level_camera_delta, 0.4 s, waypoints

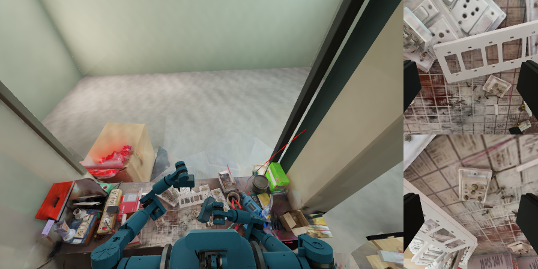R -32 1175 396, -34 92 19, -36 6 -93, 68. L -141 1100 523, 0 100 -1, 100 0 2, 72. Camera 1265, -2 73 69, 100 2 0

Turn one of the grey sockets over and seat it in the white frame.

R486503506497506507499 L500500500500500500500
